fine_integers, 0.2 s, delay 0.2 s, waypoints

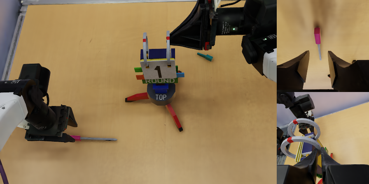R 413 6 273, -1 100 0, 94 1 -34, 8. L 258 280 60, 0 0 -100, 100 -2 0, 39. Camera 2 -2 854, 43 12 -90, 6 -99 -10
41311,597,27283,-13479,-9575,-9427,810,25838,27994,6020,22371,21994,17,3920

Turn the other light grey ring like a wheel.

41277,489,27199,-13491,-9540,-9316,2548,25801,28021,5987,22382,22161,-55,4034
